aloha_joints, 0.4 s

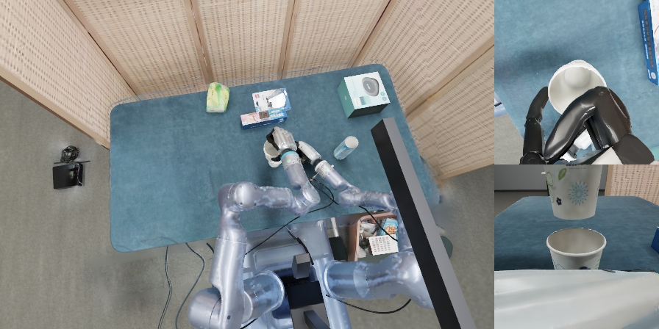R joints 43 -104 16 -60 -69 43 35, 459 -75 59, 3 98 -22, 100 -3 0, 77, tips -23 81 133, -33 143 143, -36 73 93, -45 82 72, -60 80 61. L joints -108 -97 -29 -80 -34 83 101, 456 -11 195, 0 0 -100, 96 -27 0, 73, tips 33 78 131, 46 140 137, 41 79 82, 52 86 67, 65 83 53. Camera 139 135 1113, 28 -4 -96, -15 -99 -1
[-1.885, -1.692, -0.511, -1.399, -0.600, 1.444, 1.758, 0.71, 0.033, 0.078, 0.131, 0.046, 0.140, 0.137, 0.041, 0.079, 0.082, 0.052, 0.086, 0.067, 0.065, 0.083, 0.053, 0.754, -1.818, 0.272, -1.046, -1.207, 0.742, 0.604, 0.74, -0.023, 0.081, 0.133, -0.033, 0.143, 0.143, -0.036, 0.073, 0.093, -0.045, 0.082, 0.072, -0.060, 0.080, 0.061]

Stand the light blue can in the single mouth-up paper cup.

[-1.852, -1.668, -0.509, -1.444, -0.620, 1.510, 1.722, 0.67, 0.033, 0.077, 0.132, 0.046, 0.140, 0.137, 0.041, 0.079, 0.082, 0.052, 0.086, 0.067, 0.065, 0.083, 0.053, 0.740, -1.639, 0.244, -1.142, -1.242, 0.699, 0.622, 0.82, -0.023, 0.081, 0.132, -0.033, 0.142, 0.143, -0.036, 0.073, 0.093, -0.045, 0.082, 0.072, -0.060, 0.080, 0.061]
